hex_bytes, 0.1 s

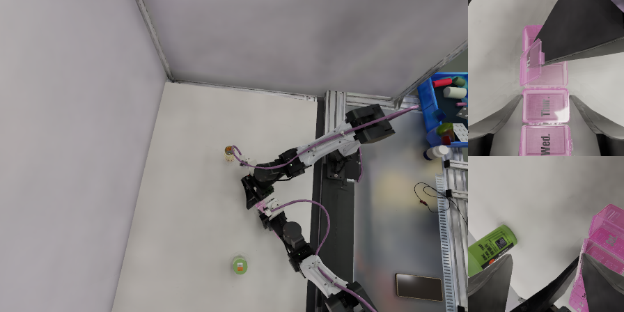R 75 979 96, -57 73 -39, 60 69 40, 61. L 120 1014 76, -51 43 75, 83 0 56, 39. Camera 1044, 0 96 27, 100 0 0

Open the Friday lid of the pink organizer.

7FF7E8818800800800521800800800800800800FFF
